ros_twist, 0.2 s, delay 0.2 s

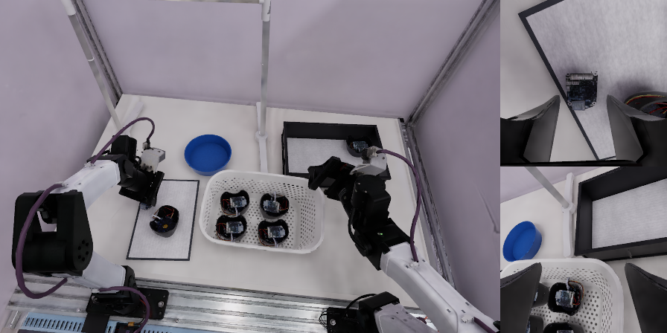R 327 -180 210, 95 20 -24, 9 -90 -42, 86. L 284 331 49, 34 -11 -93, -27 -96 1, 51. Camera -128 1 874, 56 3 -83, 9 -100 3

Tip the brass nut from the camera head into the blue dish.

right_twist: {linear: {x: 0.000, y: 0.000, z: 0.000}, angular: {x: 0.00, y: 0.00, z: 0.00}}
right_gripper: {position: 0.086}
left_twist: {linear: {x: -0.129, y: -0.156, z: 0.018}, angular: {x: 0.24, y: 0.90, z: -0.05}}
left_gripper: {position: 0.086}
